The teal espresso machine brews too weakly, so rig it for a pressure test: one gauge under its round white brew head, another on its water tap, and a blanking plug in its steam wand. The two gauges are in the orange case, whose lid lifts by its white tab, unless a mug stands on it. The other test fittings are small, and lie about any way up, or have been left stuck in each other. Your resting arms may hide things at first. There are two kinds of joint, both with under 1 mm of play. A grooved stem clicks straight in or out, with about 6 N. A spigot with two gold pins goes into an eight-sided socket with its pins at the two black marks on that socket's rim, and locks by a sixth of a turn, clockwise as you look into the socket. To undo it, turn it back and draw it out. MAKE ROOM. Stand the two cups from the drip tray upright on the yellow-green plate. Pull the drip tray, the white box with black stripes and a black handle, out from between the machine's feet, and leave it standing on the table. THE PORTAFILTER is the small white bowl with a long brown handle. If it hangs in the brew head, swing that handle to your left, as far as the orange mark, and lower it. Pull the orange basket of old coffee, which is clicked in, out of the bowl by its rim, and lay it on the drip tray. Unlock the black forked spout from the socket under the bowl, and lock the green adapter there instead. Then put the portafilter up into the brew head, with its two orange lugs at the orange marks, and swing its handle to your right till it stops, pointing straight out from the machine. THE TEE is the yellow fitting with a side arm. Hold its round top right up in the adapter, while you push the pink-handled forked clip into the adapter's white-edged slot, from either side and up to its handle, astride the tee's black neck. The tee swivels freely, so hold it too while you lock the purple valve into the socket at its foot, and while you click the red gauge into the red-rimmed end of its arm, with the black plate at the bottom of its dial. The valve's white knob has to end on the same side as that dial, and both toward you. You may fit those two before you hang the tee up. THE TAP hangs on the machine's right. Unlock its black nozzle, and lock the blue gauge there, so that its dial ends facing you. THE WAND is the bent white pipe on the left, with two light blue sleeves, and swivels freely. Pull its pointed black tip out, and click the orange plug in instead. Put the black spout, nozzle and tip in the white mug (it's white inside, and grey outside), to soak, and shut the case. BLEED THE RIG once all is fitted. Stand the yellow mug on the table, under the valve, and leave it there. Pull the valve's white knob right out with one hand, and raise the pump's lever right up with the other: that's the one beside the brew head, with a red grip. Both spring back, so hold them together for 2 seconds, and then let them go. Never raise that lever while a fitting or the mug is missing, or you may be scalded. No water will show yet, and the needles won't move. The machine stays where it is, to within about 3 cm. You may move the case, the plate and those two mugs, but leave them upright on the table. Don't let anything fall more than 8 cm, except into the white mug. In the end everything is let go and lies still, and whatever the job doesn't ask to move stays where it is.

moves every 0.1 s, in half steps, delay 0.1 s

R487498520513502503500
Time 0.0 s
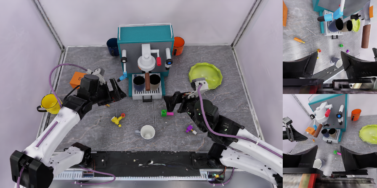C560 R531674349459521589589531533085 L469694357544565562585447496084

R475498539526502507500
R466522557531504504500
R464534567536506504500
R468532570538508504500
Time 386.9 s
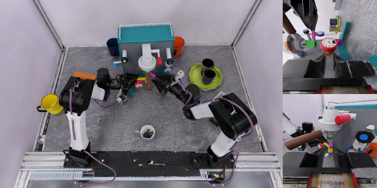C560 R511690381425482563565499576030 L493709392600505504495600500020

R520560517483518488500
R520560517483518488500
R520560517483516488500
R520560517481516489500
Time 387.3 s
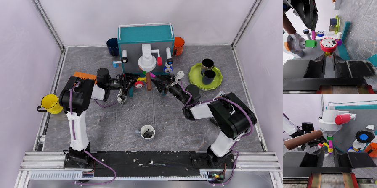C560 R511690381425482564565499576030 L493709392600505504495600500020

R520560517481516489500
R520558517481516489500
R520560517481516489500
R526554512481516489500
R532550506481516489500
R535550503481516489500
R536548500484516490500
R530540496487512493500
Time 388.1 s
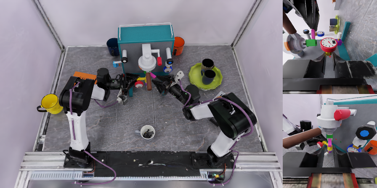C560 R512692382426485566566500575030 L493709392600505504495600500020

R526534498493510495500
R524528499494510496500
R522526500494508496500
R522524500496508496500
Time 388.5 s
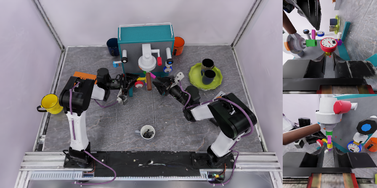C560 R513695381427488567567501574030 L493709392600505504495600500020

R521522501496508496500
R521522503496508496500
R521522503494508496500
R519520502496508497500
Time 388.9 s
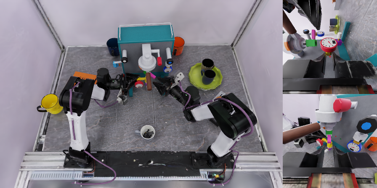C560 R514696381427489567568501573030 L493709392600505504495600500020

R513512503497506499500
R505506502
hold
hold
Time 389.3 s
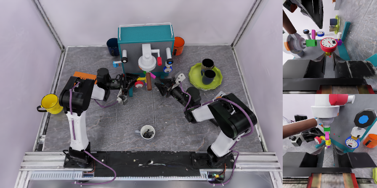C560 R516698381429491570570501571030 L493709392600505504495600500020

hold
hold
hold
hold
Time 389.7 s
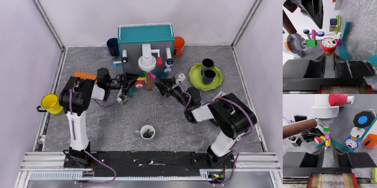C560 R516698381429490570570501571030 L493709392600505504495600500020

hold
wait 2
R490492498507494505500 L498500496
R483484497516488510500 L497498495499502503490
R477478503520488513500 L495492494
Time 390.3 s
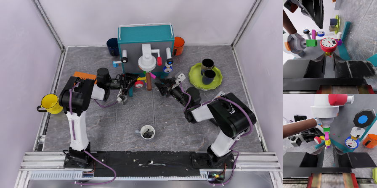C560 R516698381429489570570501571030 L493709392600505504495600501020

R474468506523488515500 L493490495499504503490
R470454513521490514500 L494494496
R467446514518492513500 L497502499498502501490
R470454508514492511500 L500508500
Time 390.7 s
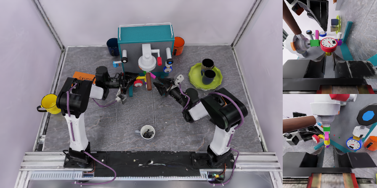C560 R514699384428484568569499572030 L492706392600505504495600503020

R474462506511494508500 L500506500
R473470504508492507500 L500506500
R470472506505492506500 L500508500
R468476507504492504500 L500508500
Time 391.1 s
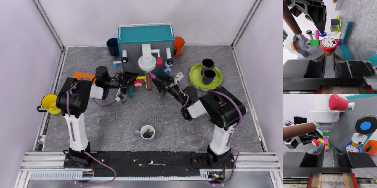C560 R512696386428480567569498573030 L492706392600505504495600503020

R467480505503494505500 L500506500
R467484505502494504500 L500508500
R473492504 L500508500
R481492503 L500508500
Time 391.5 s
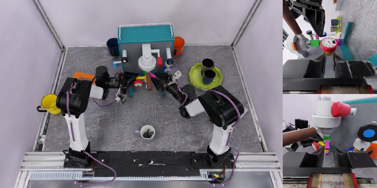C560 R509694387428477565568497574030 L492706392600505503495600503020

R486494503 L500508500
R487496500 L500508500
R487496500 L500506500
R487496500 L501506502
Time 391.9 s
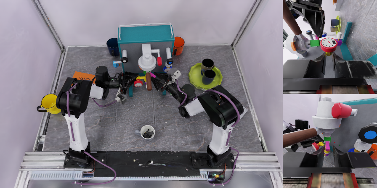C560 R509693387428477565567497574030 L492706392600505503495600503020

R489498501 L501506502
R491502500 L500506500
R496506502 L500506500
R498508501 L500506500
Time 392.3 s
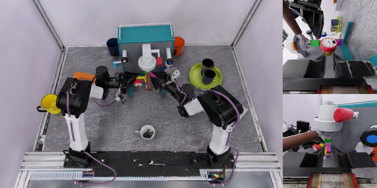C560 R508692387427476564567497574030 L492706392600505503495600503020

R500506500 L500506500
L500506500
L500504500
hold
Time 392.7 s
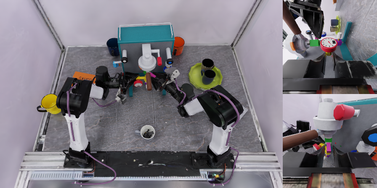C560 R507693387427477564567498575030 L492707392600505503495600502020

hold
hold
R500500500500500500470
R500500500500500500470
R502500499500500500481
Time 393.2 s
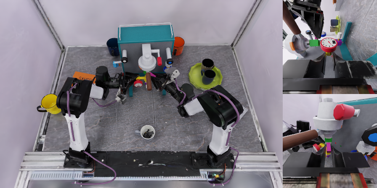C560 R507693387427477564567498575019 L492707392600505503495600502020

R502500499499500498487
R502502499499500498487
R502500499499500498487
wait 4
R506502495
R509502491
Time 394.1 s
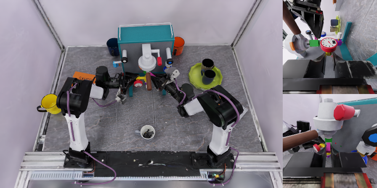C560 R507693387427477564566498575013 L492707392600505503495600502020

R513502487
R513502482
R517504480
R517504480
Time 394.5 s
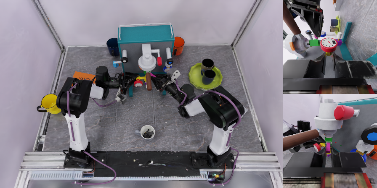C560 R508693386427478565567498575013 L492707392600505503495600502020

R517504480
R517504480
R514502484
R510502488
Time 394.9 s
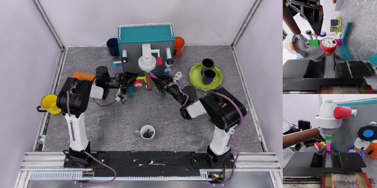C560 R510693384427478565567498574013 L492707392600505503495600502020

R507502492
R505502493
R505502493
R505502493
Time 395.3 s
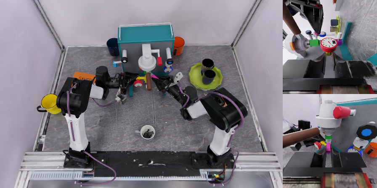C560 R511693384428478565567498574013 L492707392600505503495600502020

R504502494
R502502495
R498502496
hold
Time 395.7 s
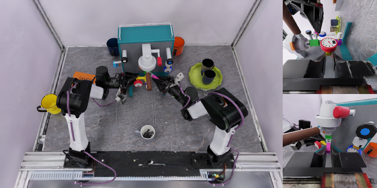C560 R512693383427478565567498574013 L492707392600505503495600502020

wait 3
L503494501500500496490
L504486500502502490490
L506484499503502487490
L507490496500502491490
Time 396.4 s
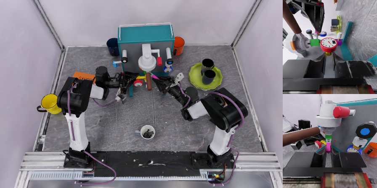C560 R512693383427478565567498574013 L492706392600504503496600502020

L506492495500502496490
L504488494
L502486495
R504500498 L502486495
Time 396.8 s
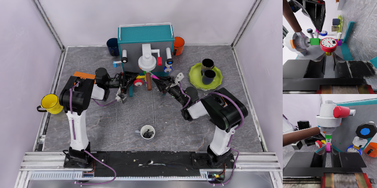C560 R512693383427478565567498574013 L493706393600501504499600501020

R505502497 L502486495
R505502497 L502486495
R503502496 L502486495
L502486495
